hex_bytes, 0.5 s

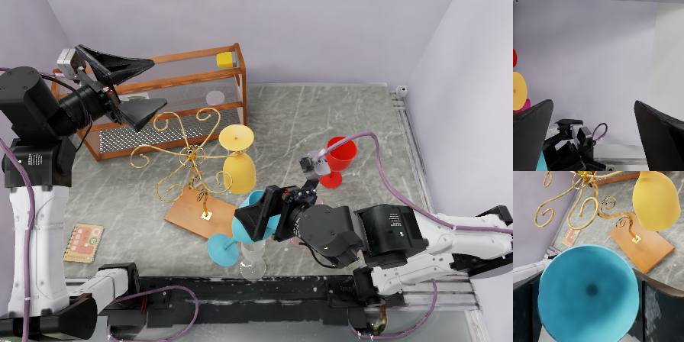R 11 589 273, -66 30 69, 71 55 44, 81. L -179 448 448, 69 1 72, -1 -100 2, 89. Camera 949, 1 86 51, 100 -2 0

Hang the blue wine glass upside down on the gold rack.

ADF9906C07CB950A4D3D77E47B88B57FF80C801002
